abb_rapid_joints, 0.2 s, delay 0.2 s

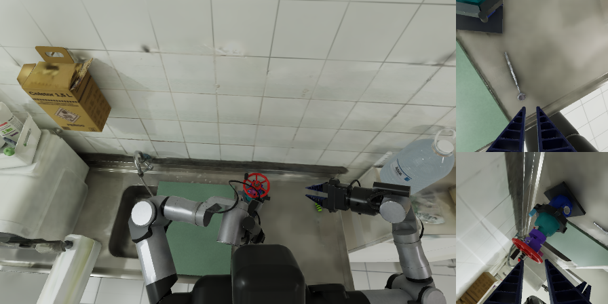R joints -7 -77 -25 -108 -123 72 -3, 377 -254 259, 43 69 -58, -78 -3 -62, 28. L joints -97 45 -52 -125 99 88 11, 231 -34 197, 7 -29 -95, -47 -85 23, 16. Camera 58 50 1170, 48 0 -88, -2 -100 -1
T_ROB_R: MoveAbsJ [-7.0,-76.8,-24.8,-107.8,-122.9,72.0,-2.6], vmax, fine, tool0;
T_ROB_R: g_MoveTo 28.3;
T_ROB_L: MoveAbsJ [-97.2,45.0,-51.6,-124.7,98.9,88.0,11.3], vmax, fine, tool0;
T_ROB_L: g_MoveTo 15.5;

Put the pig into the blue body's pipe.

T_ROB_R: MoveAbsJ [-4.1,-74.4,-28.4,-109.3,-121.4,73.4,-6.9], vmax, fine, tool0;
T_ROB_R: g_MoveTo 28.5;
T_ROB_L: MoveAbsJ [-97.3,41.5,-54.9,-123.7,98.9,88.3,7.2], vmax, fine, tool0;
T_ROB_L: g_MoveTo 15.8;
